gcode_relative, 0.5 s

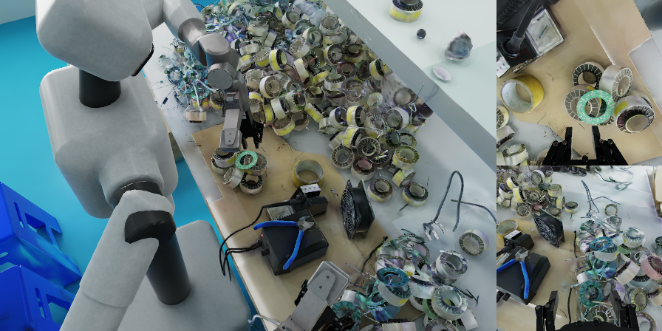R 263 -443 257, 76 30 -58, 37 -93 0, 70. L 320 42 146, 16 -14 -98, -83 51 -21, 26. Camera 18 -611 1018, 25 54 -80, 91 -41 0

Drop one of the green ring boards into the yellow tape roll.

T2 G91 G1 X3.0 Y-3.2 Z-19.5 A0.6 B-0.2 C-0.7 S25.7
